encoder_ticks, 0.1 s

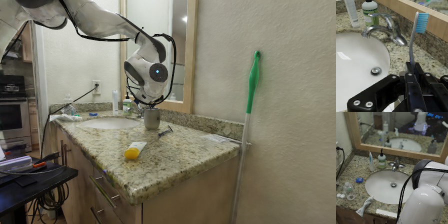R joints -45 32 -16 -102 78 98 49, 526 -410 147, 77 52 -37, 55 -84 -4, 8. Camera -269 -847 228, 91 38 -15, 39 -92 3
1537,2416,1867,889,2934,3158,2603,8

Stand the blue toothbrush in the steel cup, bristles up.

1525,2444,1875,911,2971,3166,2575,0
